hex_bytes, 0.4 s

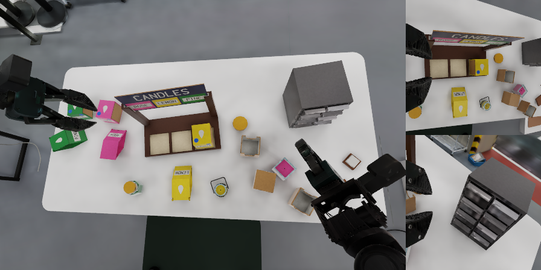R 173 681 133, -12 68 72, 61 62 -48, 27. L -355 522 191, 48 88 1, 4 -1 -100, 29. Camera 861, -15 96 24, 99 15 0

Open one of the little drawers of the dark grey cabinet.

9F47FB8CDB49962D25BA246CACC6377EE937844AEC
